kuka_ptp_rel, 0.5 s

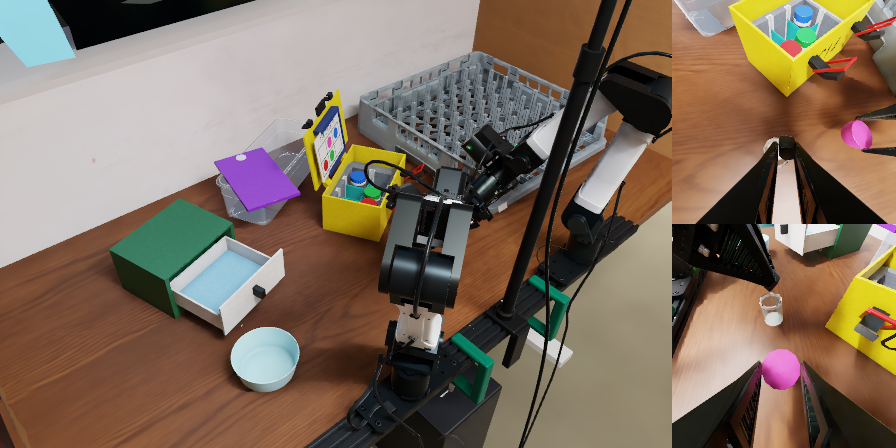R joints 17 79 22 0 -49 -46, 214 -60 69, 15 82 -55, 98 -20 -3, 37. L joints -57 67 31 -20 -25 -38, 218 56 100, 64 -19 -74, -22 -97 6, 15. Camera -356 698 881, 58 -48 -66, -63 -77 0

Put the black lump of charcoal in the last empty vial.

R: PTP_REL {A1 -0.85, A2 0.94, A3 -0.08, A4 1.14, A5 -2.27, A6 -0.46}
R: GRIP(0.0)
L: PTP_REL {A1 0.33, A2 -0.32, A3 -0.36, A4 0.53, A5 0.26, A6 0.01}
L: GRIP(0.0)
